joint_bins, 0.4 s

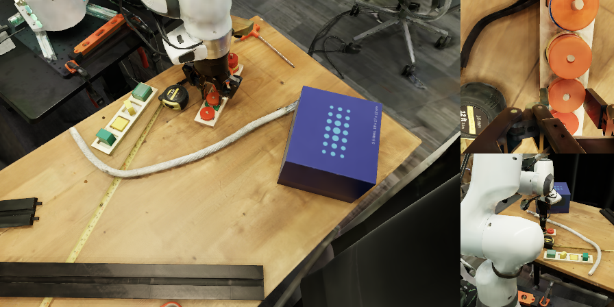R joints 8 26 -1 -127 0 154 79, 545 66 39, -1 0 -100, 95 32 -1, 35. Camera 878 -259 644, -29 34 -89, 76 65 0

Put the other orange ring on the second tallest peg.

141 113 128 124 127 117 142 1
